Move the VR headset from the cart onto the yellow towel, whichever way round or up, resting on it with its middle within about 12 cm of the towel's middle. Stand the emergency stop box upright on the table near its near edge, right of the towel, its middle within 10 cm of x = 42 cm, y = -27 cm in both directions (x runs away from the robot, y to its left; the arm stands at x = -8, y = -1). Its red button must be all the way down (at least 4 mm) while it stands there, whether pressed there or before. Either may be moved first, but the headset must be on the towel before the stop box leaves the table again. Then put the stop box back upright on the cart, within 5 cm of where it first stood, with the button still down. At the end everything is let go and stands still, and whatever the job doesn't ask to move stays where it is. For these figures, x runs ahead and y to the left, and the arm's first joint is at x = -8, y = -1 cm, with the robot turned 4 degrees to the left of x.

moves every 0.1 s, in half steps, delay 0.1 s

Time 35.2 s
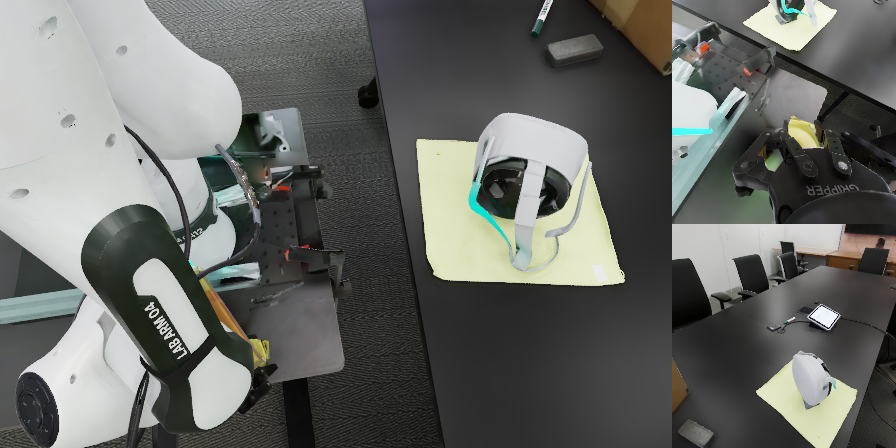C563 R474698300545582536562500422044e446538331

R500498502500500500460
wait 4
R504458502500498500490
R506420503500496500490
R531416507498482502490
R553424509494468503490
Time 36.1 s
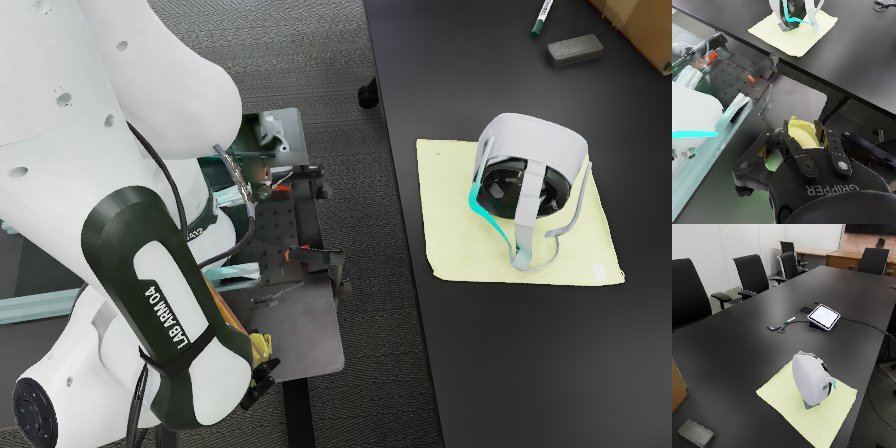C563 R475693301545580539565501424044e446538335

R549452509492472505490
R564476516494464505490
R574490517496458502490
R559496510500468502490
R571500509500464502490
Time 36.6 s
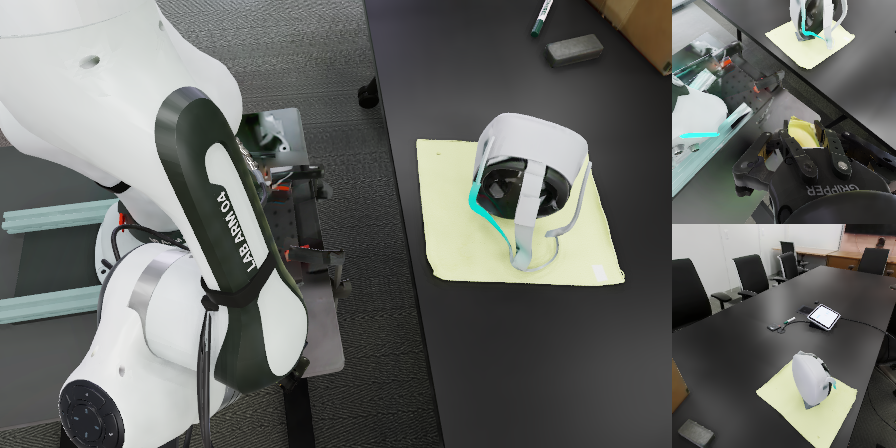C563 R485686305535582545580500439044e448537347

R579504510502460500490
R567506505502468500490
R577508508504464500490
R585510509504458500490
R600512510504452500490
